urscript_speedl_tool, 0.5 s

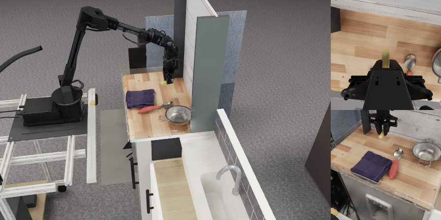R 12 698 1035, 1 100 1, 31 0 -95, 12. Camera 770, 0 63 77, 100 0 0

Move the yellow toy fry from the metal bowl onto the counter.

speedl(in_tool([0.006, -0.030, 0.076, 0.01, 0.00, -0.01]), a=5)
rq_move(255)
